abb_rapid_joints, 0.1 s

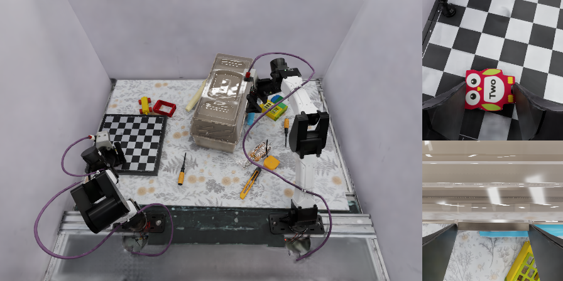R joints 7 130 122 -59 -46 -58, 494 -144 140, 19 74 -65, 97 -25 0, 92. L joints 37 73 17 25 21 12, 283 450 43, 85 20 -49, 23 -97 1, 60. Camera -190 -3 947, 52 3 -86, 1 -100 -2
T_ROB_R: MoveAbsJ [6.7,130.1,122.3,-58.9,-45.9,-58.4], vmax, fine, tool0;
T_ROB_R: g_MoveTo 91.8;
T_ROB_L: MoveAbsJ [36.8,73.5,17.1,24.6,20.6,12.2], vmax, fine, tool0;
T_ROB_L: g_MoveTo 59.7;

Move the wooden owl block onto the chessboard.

T_ROB_R: g_MoveTo 91.5;
T_ROB_L: MoveAbsJ [37.4,73.2,16.9,25.8,20.2,12.1], vmax, fine, tool0;
T_ROB_L: g_MoveTo 18.6;
